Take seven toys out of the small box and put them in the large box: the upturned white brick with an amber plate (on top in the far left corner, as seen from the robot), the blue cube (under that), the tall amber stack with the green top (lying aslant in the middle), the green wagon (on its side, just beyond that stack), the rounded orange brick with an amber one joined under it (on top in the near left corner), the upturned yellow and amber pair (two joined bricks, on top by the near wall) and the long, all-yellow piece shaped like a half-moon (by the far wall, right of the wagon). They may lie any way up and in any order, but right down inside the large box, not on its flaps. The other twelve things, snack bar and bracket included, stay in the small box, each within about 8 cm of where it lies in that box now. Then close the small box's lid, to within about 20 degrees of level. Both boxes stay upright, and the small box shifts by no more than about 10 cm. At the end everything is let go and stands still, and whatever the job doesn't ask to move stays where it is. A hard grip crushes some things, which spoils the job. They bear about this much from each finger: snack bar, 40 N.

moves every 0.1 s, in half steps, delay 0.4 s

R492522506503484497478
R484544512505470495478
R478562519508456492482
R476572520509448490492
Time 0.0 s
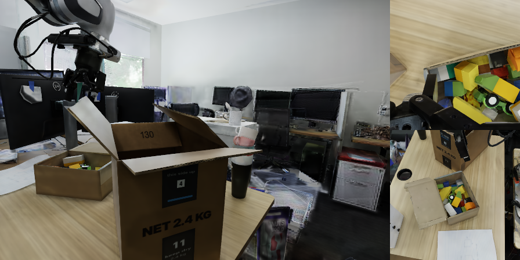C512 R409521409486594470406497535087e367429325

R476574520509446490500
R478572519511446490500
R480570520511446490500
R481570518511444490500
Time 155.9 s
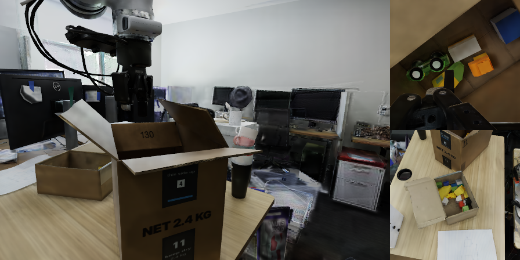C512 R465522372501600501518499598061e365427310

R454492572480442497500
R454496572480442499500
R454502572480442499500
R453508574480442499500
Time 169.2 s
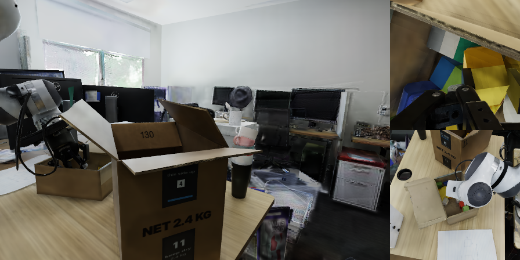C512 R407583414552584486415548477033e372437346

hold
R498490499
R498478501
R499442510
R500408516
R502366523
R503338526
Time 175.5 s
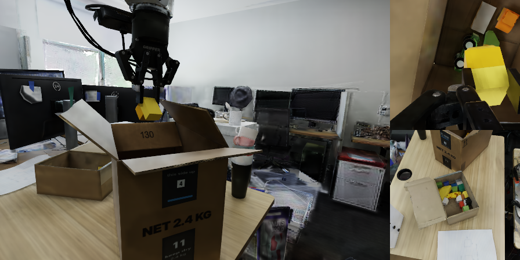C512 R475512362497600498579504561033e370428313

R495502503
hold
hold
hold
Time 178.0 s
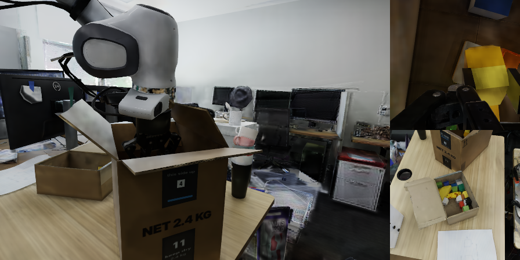C512 R477557369493597525584492554033e384432321

R523544514505518512490
R520540510502514509490
R516538509500510508490
R514532508500508506490
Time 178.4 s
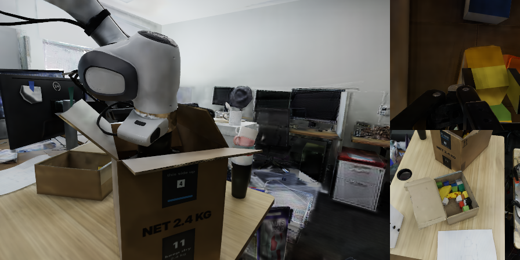C512 R477566371492595531590494544033e390434325

R514530508500506506490
R514528508500506506490
R514528508500504506490
R514524510500504506490
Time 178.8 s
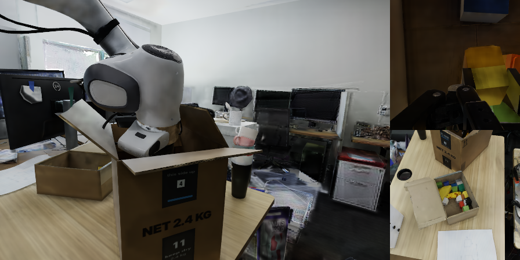C512 R478571371490594533593497537032e393436328

R514520510
R512514509
R512510509
R512508509
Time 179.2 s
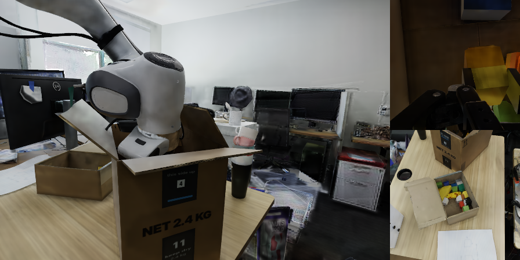C512 R478574371489594533594499534032e395438329

R512506509
R512506509
R510506509
R504506507
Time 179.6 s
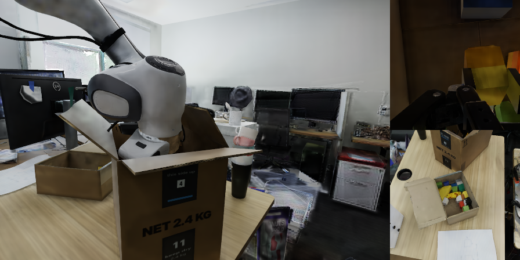C512 R478575371489594533594500533032e396438330

R500504506
R497500503
R495496503
R496496501
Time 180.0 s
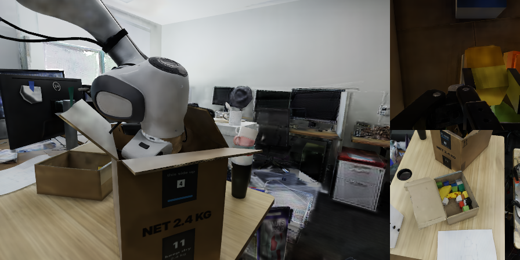C512 R479576372489594533594500533032e397439330

R496496499
R496496499
R496496499
R496496499
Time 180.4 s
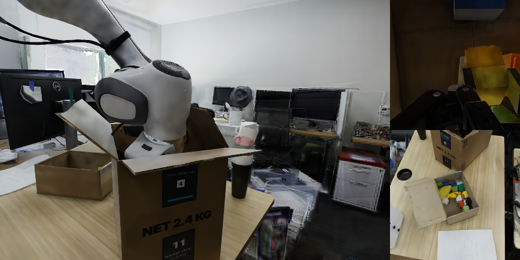C512 R480576373488594533594500533032e398440331

R498496499
R499496498
R499496498
R499496498500500500514
R499496498500500500511
R497496497500500500511
R497498497500500500505
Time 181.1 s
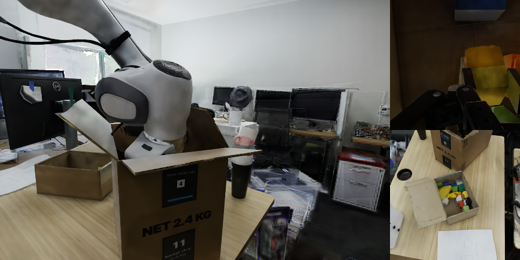C512 R479576373487593533594501533032e398440330

R497500497
R497502497
R497502497
R497502497
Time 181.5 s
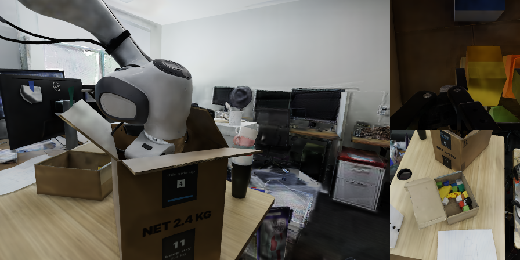C512 R480576373488593534594501533043e398440330

R497502497
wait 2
R501466498498488491500
R503434497498474483500
R497412489494462478500
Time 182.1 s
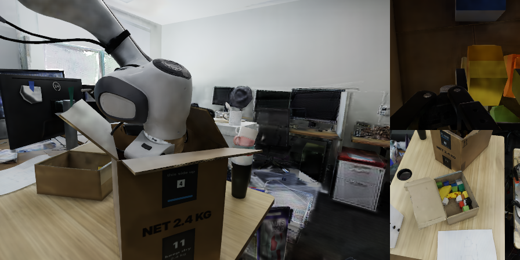C512 R479576372487593534594501533043e398439330

R488404482490454475500
R477388471483454479500
R470374465477456484500
R461360459471466492500
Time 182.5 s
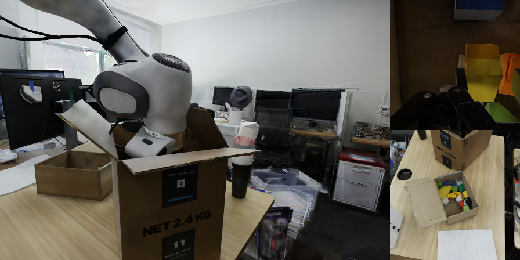C512 R480572372489594532592498538043e396438329

R456352457469478498500
R456348470473484499500
R465344484476486498500
R464366519483474495500
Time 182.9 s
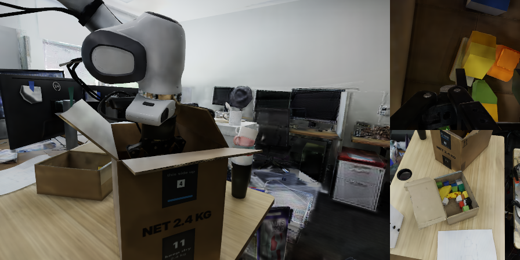C512 R478556368492597521581494558043e385432322

R462388548487462494500
R458424572491452495500
R459450582493444496500
R463470583493440496500
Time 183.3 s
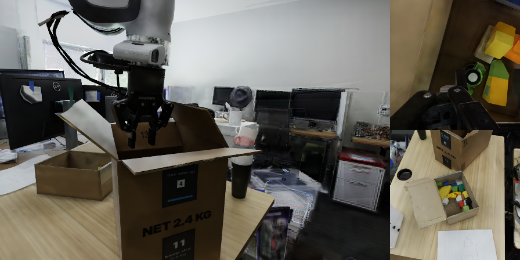C512 R471533362491599508575502566043e373428313

R466480582495438497500
R468488582495438497500
R468492582497438495500
R470496583497436495500
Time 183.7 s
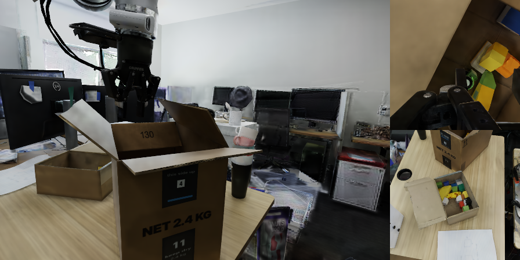C512 R463521371492600502560503580043e366428310

R470500583497436497500
R471506585497436497500
R473510586499438498500
R474518588499438498500
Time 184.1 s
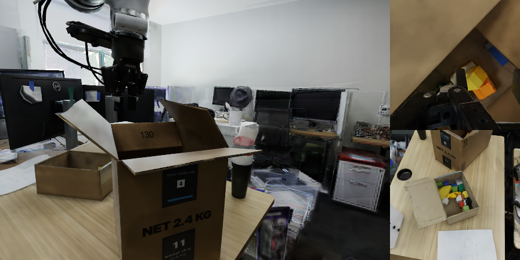C512 R455519382493600499536503593043e366428312

R476522589499436496500
R478528591499436496500
R480532592502436494500
R482538592502436494500
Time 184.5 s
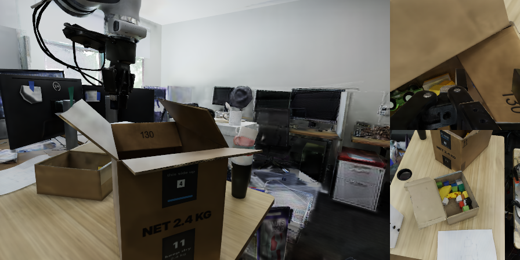C512 R448519392494600497508503600043e366428313

R482542592503436495500
R480546590503436495500
R478550589503436495500
R477556585503436497500
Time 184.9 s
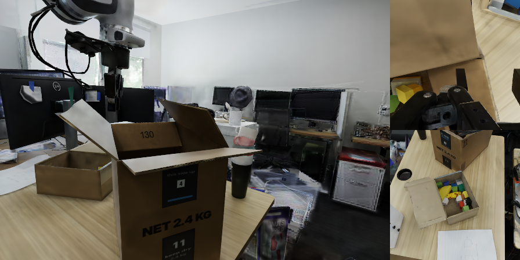C512 R441522401495600495479504598043e366428316

R476560583505436497500
R474566580505436497500
R473570578507436496500
R470574575507436496500
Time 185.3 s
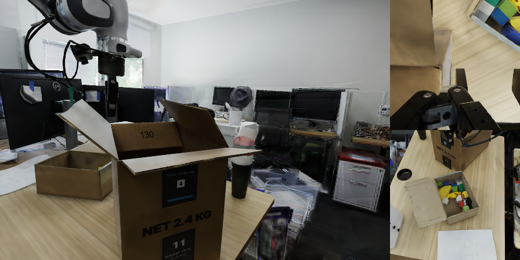C512 R435528410497600494452503588043e368429320

R469576570507436498500
R467578568507436498500
R467578568507436498500
R468576566507440498500
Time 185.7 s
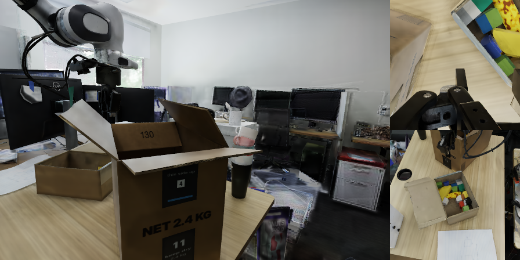C512 R429536418498600495429502571043e370430325

R471570563507446498500
R477562556507454498500
R488544546507466496500
R491538541507470496500
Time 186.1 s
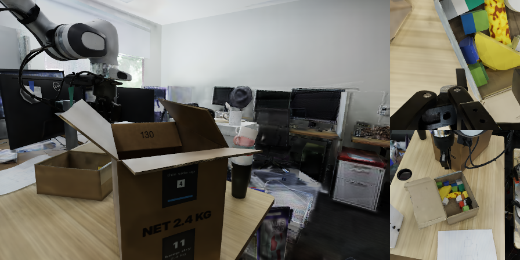C512 R423545424499600496412501548043e372431330

R492534539507472496500
R492532537507474498500
R490532537505476497500
R492530537505478497500
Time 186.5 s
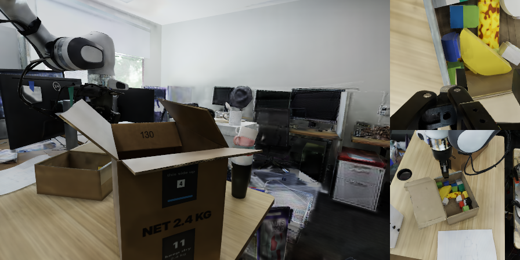C512 R419553429499600497405500531043e373433335

R492530537507478498500
R492530537507480498500
R494528538507480498500
R495524534505484497500
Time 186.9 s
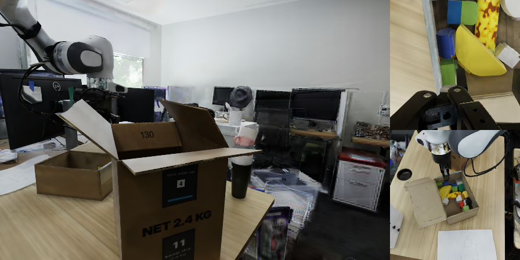C512 R417555430499600497402500522043e374433336

R498520532505488497500
R500516531505490497500
R502512530507490498500
R502512530507490498500
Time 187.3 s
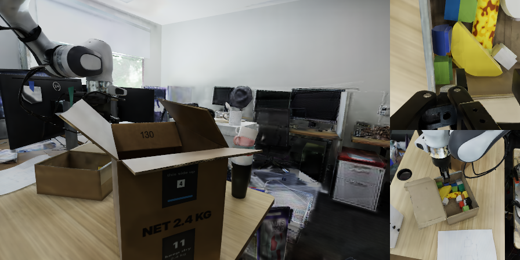C512 R416558432499600497401499516043e374434338

R502512530507492498500
R500512525505494497500
R499510518
R501504513
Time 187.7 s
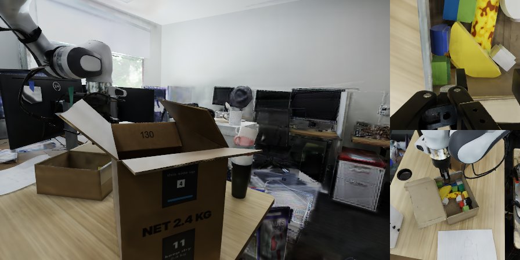C512 R416558432499600497401499514043e374434339

R502500507
R503496503
R502496501
hold
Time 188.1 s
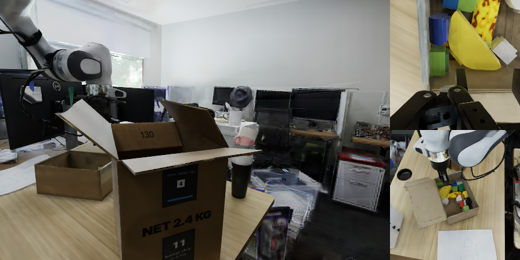C512 R416560435500600500401500511043e375435340

hold
R501500496
R501500496
R501500496
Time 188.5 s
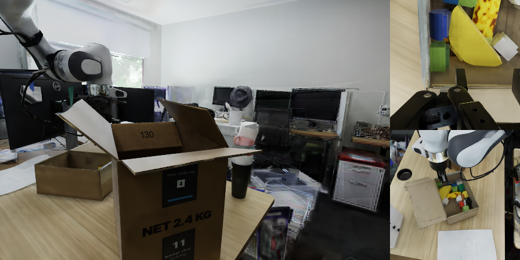C512 R416560436501600500401500511043e375435340

R501500496
R501500496
R501500496
R501500496
R503530497498500501460
R504558499498500501460
R504560501498500501460
R505574503500500500470
R505574505502500499480
R504562507502500499490
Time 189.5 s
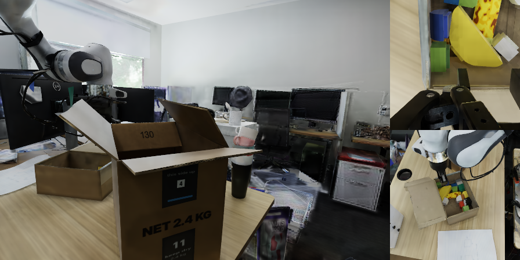C512 R416561435500600500401500511035e376435341

R503558505
R503550505
R503542505
R500532506
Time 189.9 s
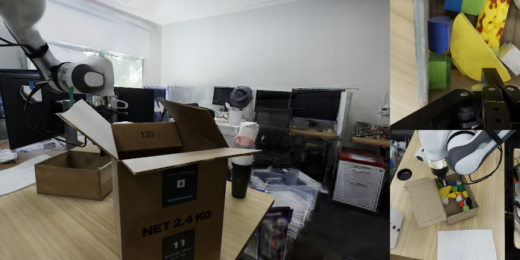C512 R416571435500600498401500511000e378438346

R500526506
R500522506
R500518506
R500518506
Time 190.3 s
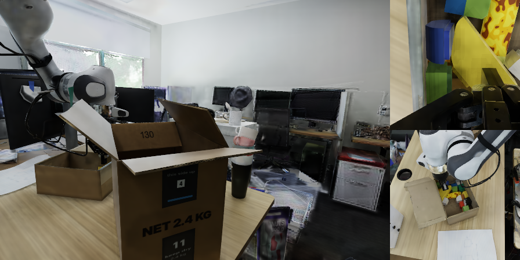C512 R417578435499600498401500510000e381441350

R500518506
R501520504
R499520504
R499516504
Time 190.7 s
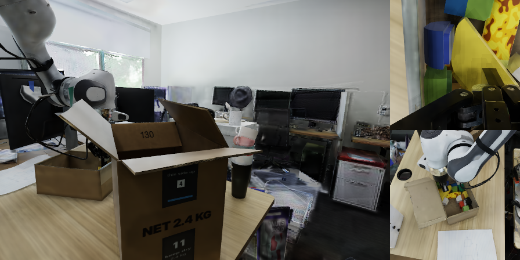C512 R417581435499600498400499510000e382442351

R499510504
R499506504
R500502506
R499502504
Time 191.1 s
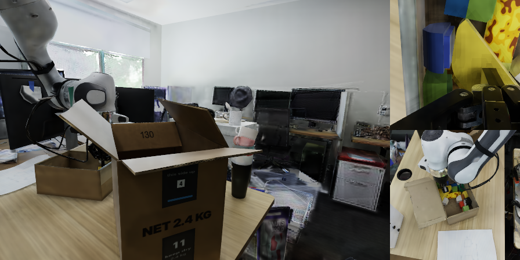C512 R417583435499600498400499510000e382443352

hold
hold
hold
hold
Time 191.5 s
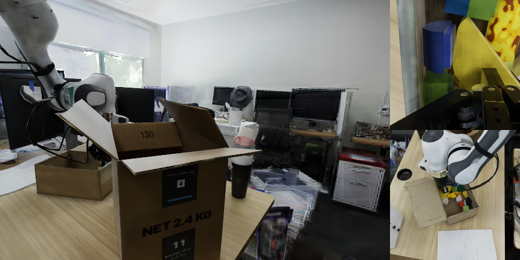C512 R417584435500600499401500510000e382444353

hold
hold
R499508498
R499516498
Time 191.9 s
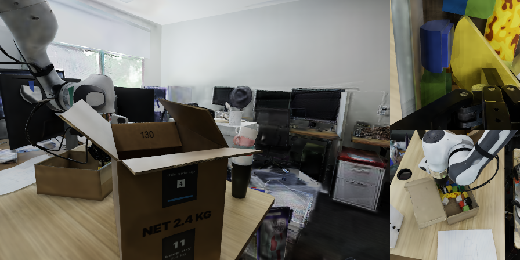C512 R417585436500600499401500511000e382444353

R499516498
R501514498
R497512497
R493512496
R486512496
R481512495
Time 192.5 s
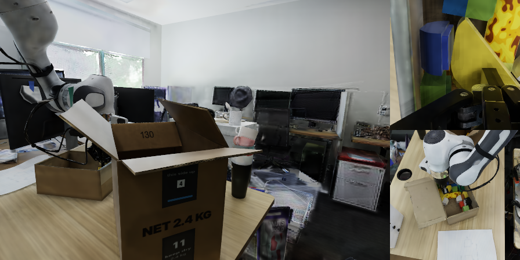C512 R417585435500600499401500511000e382444353

R475512493
R470512490
R466512487
R464512486
R463512484
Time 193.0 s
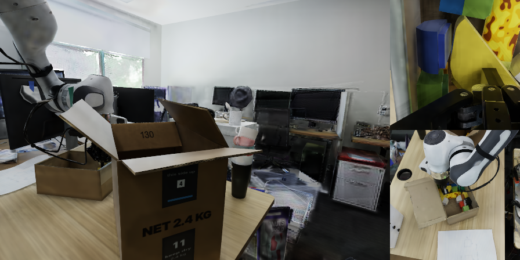C512 R416585436501600500401501511000e382444353

R463512482
R461512481
R461512481
R461512481
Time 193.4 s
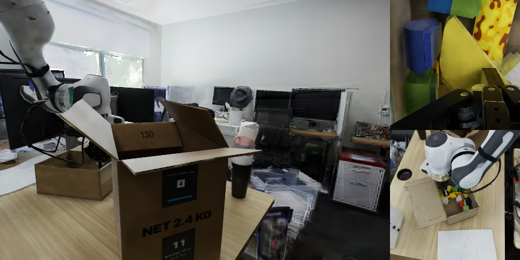C512 R413585436501600500401501511000e381443353

R461512481
R468512481
R472512482
R480504482
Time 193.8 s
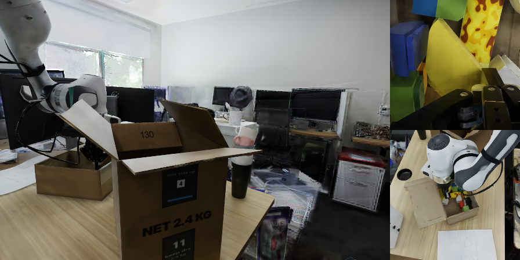C512 R410585436501600500401501511000e380443353

R486494484
R492460485
R497424489
R504386476508504492500
